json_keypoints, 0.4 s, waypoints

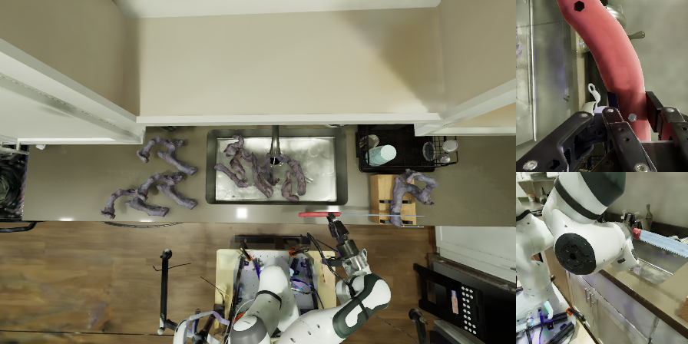R 343 -192 198, 88 44 -18, 22 -3 98, 30. Camera 420 54 1150, 9 6 -99, 5 -100 -6
{"arm": {"points": [237.7, -245.0, 219.2, 337.5, -190.9, 173.0, 348.5, -192.7, 222.1]}}

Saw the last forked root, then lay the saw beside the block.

{"arm": {"points": [246.7, -194.1, 270.8, 329.0, -143.0, 199.3, 340.6, -142.8, 215.6]}}
